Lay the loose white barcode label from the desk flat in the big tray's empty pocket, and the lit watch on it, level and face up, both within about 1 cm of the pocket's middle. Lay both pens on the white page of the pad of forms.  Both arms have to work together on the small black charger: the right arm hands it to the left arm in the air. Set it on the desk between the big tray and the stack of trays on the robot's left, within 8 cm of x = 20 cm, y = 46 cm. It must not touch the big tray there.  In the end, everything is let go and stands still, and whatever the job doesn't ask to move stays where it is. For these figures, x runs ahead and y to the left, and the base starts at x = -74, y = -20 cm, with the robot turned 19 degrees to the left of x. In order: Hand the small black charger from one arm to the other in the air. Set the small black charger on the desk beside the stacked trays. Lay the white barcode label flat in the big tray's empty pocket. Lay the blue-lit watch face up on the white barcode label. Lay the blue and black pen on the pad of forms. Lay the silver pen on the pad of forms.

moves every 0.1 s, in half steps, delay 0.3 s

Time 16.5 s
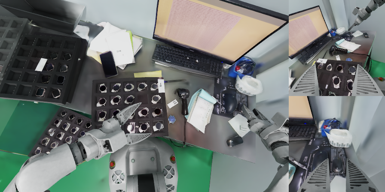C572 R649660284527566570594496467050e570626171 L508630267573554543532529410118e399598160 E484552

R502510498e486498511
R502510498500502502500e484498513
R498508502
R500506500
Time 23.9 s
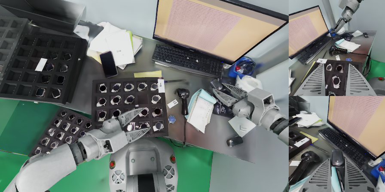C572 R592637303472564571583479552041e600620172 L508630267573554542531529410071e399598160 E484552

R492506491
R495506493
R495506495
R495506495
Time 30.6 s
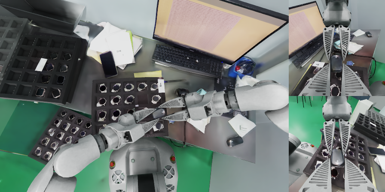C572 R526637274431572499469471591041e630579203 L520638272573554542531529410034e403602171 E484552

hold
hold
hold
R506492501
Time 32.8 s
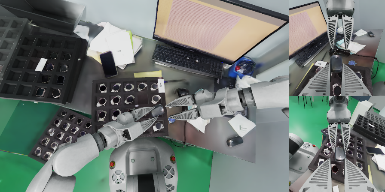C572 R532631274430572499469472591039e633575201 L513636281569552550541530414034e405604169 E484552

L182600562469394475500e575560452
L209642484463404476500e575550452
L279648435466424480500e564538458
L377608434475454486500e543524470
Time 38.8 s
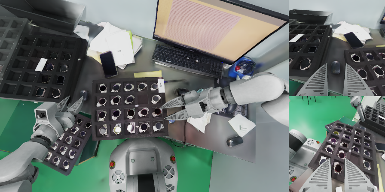C572 R528643274441580491462482591039e626575212 L423653294503565576600501496052e423618153 E484552

R523524539510490464500e462452562
R539516546513492461500e463446557
R550506554515492461500e466442551
R561498558516494463500e469440542
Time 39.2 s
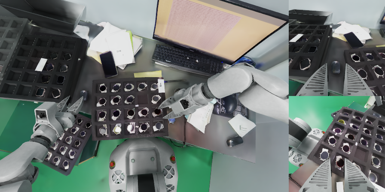C572 R531654277463592488452492587039e619569224 L423653294503565576600501496052e423618153 E484552

R563488560514496467500e473442533
R561482556513498471500e478448526
R549482546512500478500e485460517
R530486529508500486500e492476510
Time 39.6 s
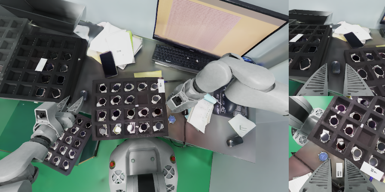C572 R542656285486599494447498585039e614560232 L423653294503565576600501496052e423618153 E484552

R512492512503500495500e496488503
R505498503
hold
R502502498
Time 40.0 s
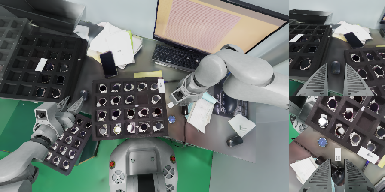C572 R550653293500600501447499585039e611553235 L423653294503565576600501496052e423618153 E484552

R502504498
hold
hold
hold
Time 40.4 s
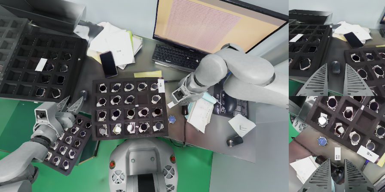C572 R550653293500600501447499585039e611553235 L423653294503565576600501496052e423618153 E484552

hold
R500538500e494516503
R498608500e483550505
R499632492e478562504
R499582484e486538502
R498526490
R497506496
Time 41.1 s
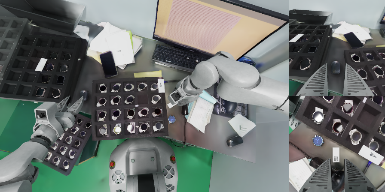C572 R550668294500600502447498585039e610557235 L423653294503565576600501496052e423618153 E484552

R499504496
R499504496
hold
hold
hold
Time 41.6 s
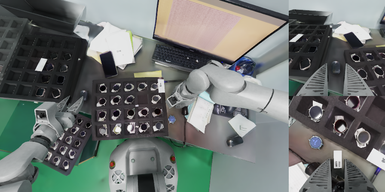C572 R550671293500600501447499585039e608561236 L423653294503565576600501496052e423618153 E484552

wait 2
R500504500
R500506500
R500508500
R500506502
R500506502e493484507
R500506500e493480507
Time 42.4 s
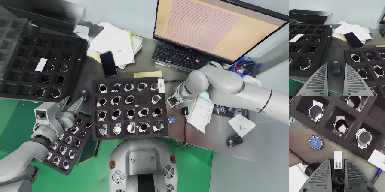C572 R550672293500600501447499585039e608561236 L423653294503565576600501496052e423618153 E484552

R496494511
R497496509
R499500504
R498502502
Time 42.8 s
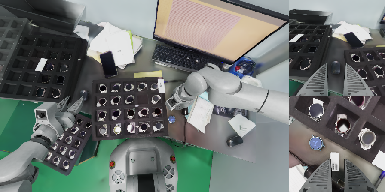C572 R550675292500600500446500584039e608560236 L423653294503565576600501496052e423618153 E484552

R500502500
R500504498e495486505
R500506498e495486507
R500504500
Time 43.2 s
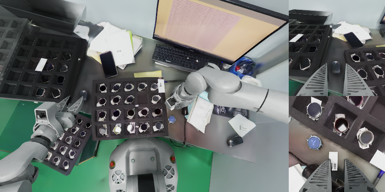C572 R550675293500600501446499584039e607559237 L423653294503565576600501496052e423618153 E484552

R500504498
R498504498
R498504498
R496504499
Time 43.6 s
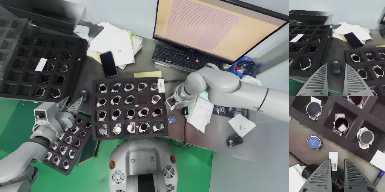C572 R550675293500600501446499584039e607558237 L423652294502565576600501496052e423618153 E484552

R494504501
R494504501 B502501495
R494504501 B502501494
R494504499 B502501493
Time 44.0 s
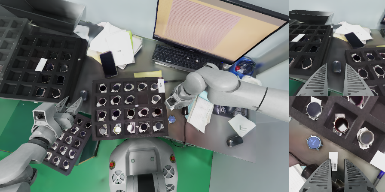C572 R550675293501600501446500584039e606558238 L422652293502565576600501497052e423618152 E484552

R500500500500500500500 B500500500
R500500500 B500500500
hold
hold
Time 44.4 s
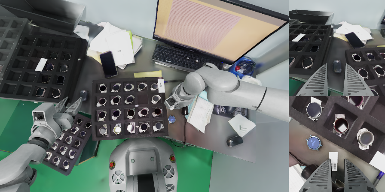C572 R549675293501600501446499584039e606558238 L422652293502565576600501497052e423618152 E484552

hold
R502490500
R502482500
R502484500
R502490500
R504494497
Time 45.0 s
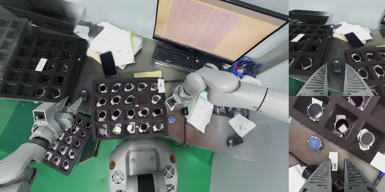C572 R549674292501600501445500584039e607557237 L422652294502565576600501496052e423618152 E484552

R504494499
R504494499500504500500e502482502
R504496499e503482504
R499490506
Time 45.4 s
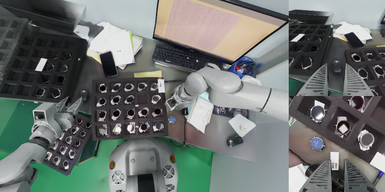C572 R550673291501600501445500584039e607556237 L422652294502565576600501496052e423618152 E484552

R498492502
R500494500
R502496500500504502500
R502496500
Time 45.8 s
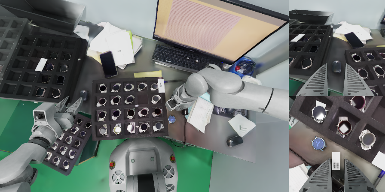C572 R550673290501600501446500584039e608554237 L422652294502565576600501496052e423618152 E484552

R502496500
R502494500
R502496502
R501496504
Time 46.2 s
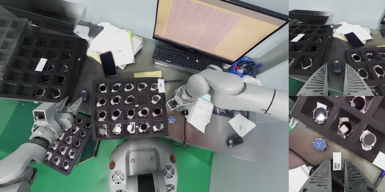C572 R550672289500600501447500585039e609554237 L422652294502565576600501496052e423618152 E484552

R501496504e497488505
R501496504e497488505
R498494511
R499498504
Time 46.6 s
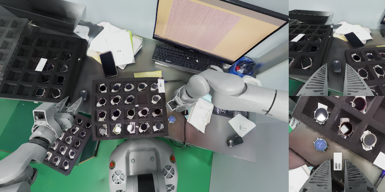C572 R551672288500600500447500585039e609554236 L422652294502565576600501496052e423618152 E484552

hold
hold
hold
hold
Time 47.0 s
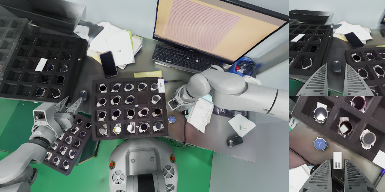C572 R551672289500600501448499585039e609553237 L422652294502565576600501496052e423618152 E484552

hold
R500504500
R500508500
R500510500
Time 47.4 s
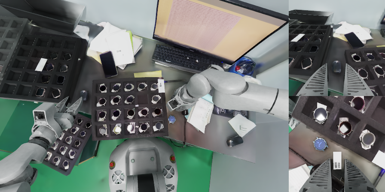C572 R551672289500600501448499585039e609552237 L422652294502565576600501496052e423618152 E484552

R500510498
R501512496
R501512496
R501514496
R501514496
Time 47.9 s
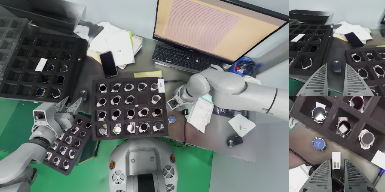C572 R550672290500600501448499585039e608553237 L422652294502565576600501496052e423618152 E484552

R501512496
R501512496
R503512495
R503512495
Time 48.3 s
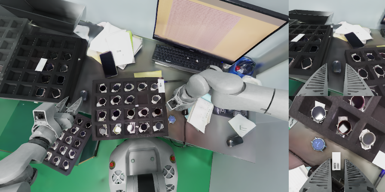C572 R550673290500600501448499585039e608553237 L422652294502565576600501496052e423618152 E484552

R501512496
R501512496
R502510498
R504508497
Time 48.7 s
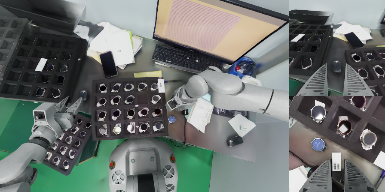C572 R550674290500600501448499585039e608554237 L422652294502565576600501496052e423618152 E484552

R504508497
R501508496
R501506496
R502504500
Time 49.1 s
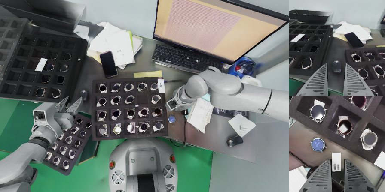C572 R550675290500600501448499585039e608554237 L422652294502565576600501496052e423618152 E484552

R502504500
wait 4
R502504500
R502504500
R500504502
R500504502
R502504500
R502504500
R500504500
R500504502
R502504502
R502504500
hold
R500504502
R498504502
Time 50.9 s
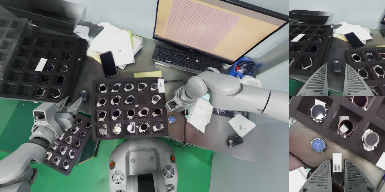C572 R550675289500600501447500585039e608554237 L422652293502565576600501497052e423618152 E484552

R498504500
R500504500500500500495
R500504500500500500495
R500504500500500500495
R500502500500500500492
R500502500500500500492
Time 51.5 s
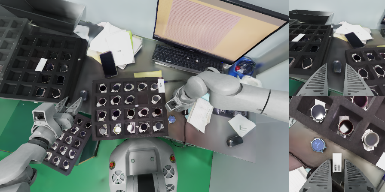C572 R550675289500600501447500585037e608554237 L422652293502565576600501497052e423618152 E484552

R500502500500500500492
R500502502500500500495
R500502502500500500495
R500500502
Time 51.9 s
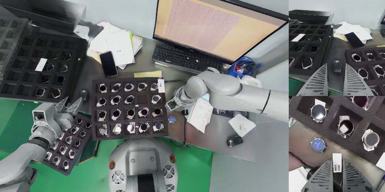C572 R550676289500600501447500585028e608554237 L422652293502565576600501497052e423618152 E484552

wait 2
R500488502
R500476502
R501466504
R499464506
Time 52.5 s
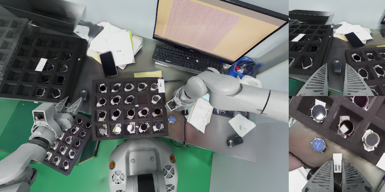C572 R550675289500600501447500585024e608554237 L422652293502565576600501497052e423618152 E484552

R497464505
R497464505
R497462505
R497466507
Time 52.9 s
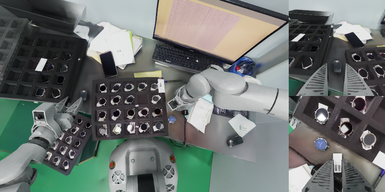C572 R551670289501600501447500585024e609551237 L422652293502565576600501497052e423618152 E484552

R497466507
R497464505
R495462505e500466502
R495462505e500464502
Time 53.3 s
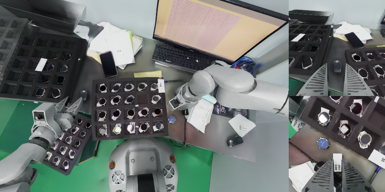C572 R551665289501600500447500585024e610548236 L422652293502565576600501497052e423618152 E484552

R493458509
R495462505
R496464503
R496468503
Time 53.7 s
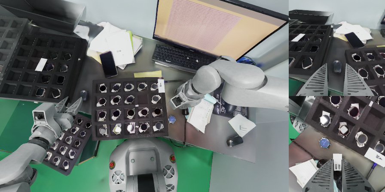C572 R551658289501600501447500585024e610544236 L422652293502565576600501497052e423618152 E484552

R494480503
R494488501e498482502
R494492501e498484502
R493490505
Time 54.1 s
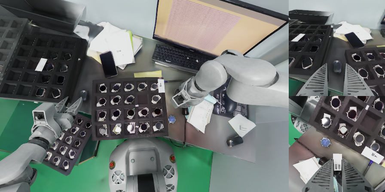C572 R551654289501600501447500585024e611541236 L422652293502565576600501497052e423618152 E484552

R492494503
R494494503
R496496503
R496498503
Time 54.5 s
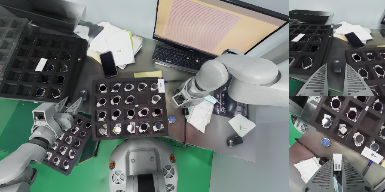C572 R551653289501600501447500585024e610539236 L422652293502565576600501497052e423618152 E484552

hold
hold
hold
hold
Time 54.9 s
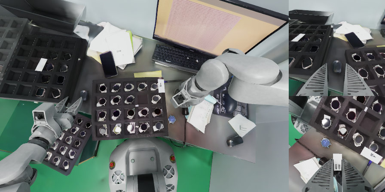C572 R551653289501600501447500585024e610539236 L422652293502565576600501497052e423618152 E484552

R491502508500504500500e493500505
R471506523500514502500e469500521
R444512540500526502500e439504536
R416520546502534500500e407510548
R393526542502538500500e385516550
R379530528500538500500e371522542
R374532509498536500500e369528530
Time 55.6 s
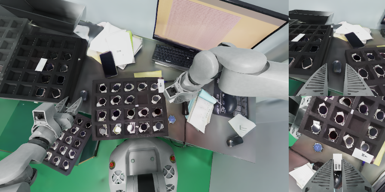C572 R539653297498600502463497593024e599539242 L422652293502565576600501497052e423618152 E484552

R380530487496532501500e379530518
R405526475496524499500e404528508
R443520477498514498500e440520502
R479514485498506498500e474512500
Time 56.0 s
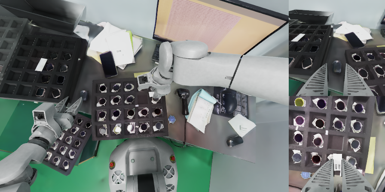C572 R517656301496600502486497599024e579542248 L422652293502565576600501497052e423618152 E484552

R499510494
R503508495
R503508493
R505508495
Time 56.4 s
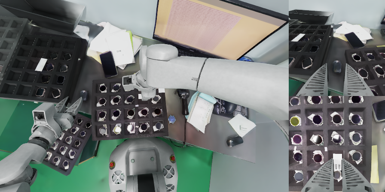C572 R506658299496600502495498600024e568545249 L422652293502565576600501497052e423618152 E484552

R505508495
R504506497
R504504499
hold
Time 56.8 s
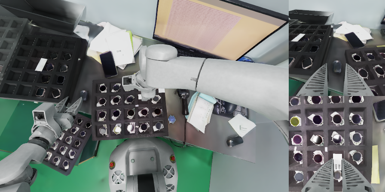C572 R506659298497600501495499600024e567545249 L422652293502565576600501497052e423618152 E484552

hold
R498512500
R494520499
R491522497500502502500
R494518499
R496516499
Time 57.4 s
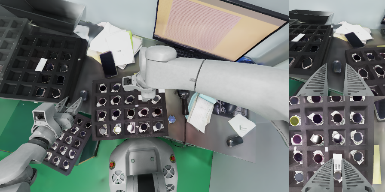C572 R506660298497600500496499600024e567546249 L422652293502565576600501497052e423618152 E484552

R496518499
R496514499
R498512498
R498512500
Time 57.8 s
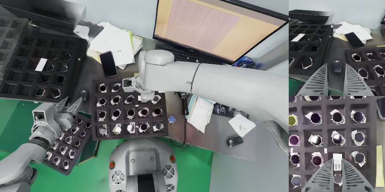C572 R506664298497600501497499600024e567549249 L422652293502565576600501497052e423618152 E484552

R498514500
R500514502
R500512502
R500512502499498496500
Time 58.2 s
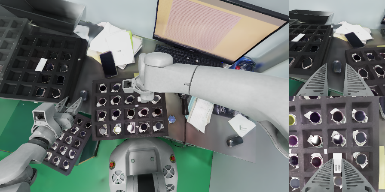C572 R506666297496600501497499600024e566550249 L422652293502565576600501497052e423618152 E484552

R498510502501498492500
R494508501500498490500
R498508500500500490500
R498508500500500490500
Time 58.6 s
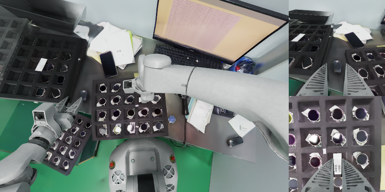C572 R506668298498600501497499600024e565552248 L422652293502565576600501497052e423618152 E484552

R500508498500500490500
R498506498501500494500
R498506500501500494500
R500508502501500492500
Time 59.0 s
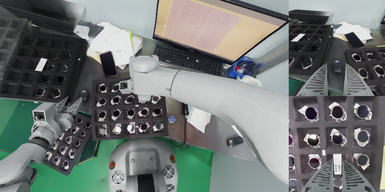C572 R506669298505600501497500600024e557554247 L422652293502565576600501497052e423618152 E484552

R498508500501498492500
R498508498501498492500
R498508498501500492500
R498508498501500492500
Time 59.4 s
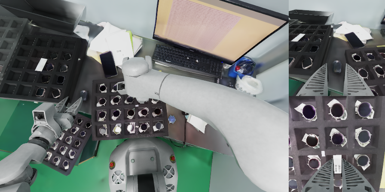C572 R506670298510599501497499600024e552556246 L422652293502565576600501497052e423618152 E484552

R498508498501500492500
R498508498501500492500
R498506498
R498506498
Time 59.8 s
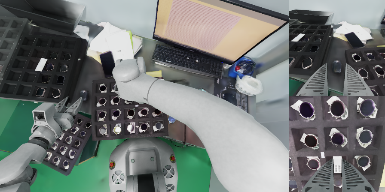C572 R506671298516599502497499600024e546559244 L422652293502565576600501497052e423618152 E484552

hold
hold
hold
R500502500498498512500
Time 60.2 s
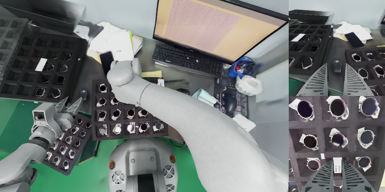C572 R505672298519598502497499600024e543561242 L422652293502565576600501497052e423618152 E484552

R500502500498498523500
R504496501496502527500
R506496501496502527500
R506496501499502516505
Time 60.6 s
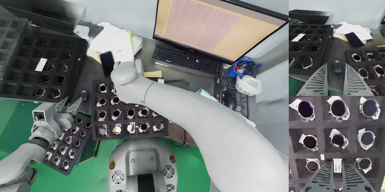C572 R505673298513599502495499600024e547559244 L421652293502565576600501497052e423618152 E484552

R506496501499502506505
R500496500
R498496498
R498496498
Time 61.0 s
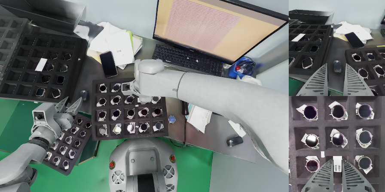C572 R505673298499600501496499600026e562555248 L421652293502565576600501497052e423618152 E484552

R498496498
hold
hold
hold
hold
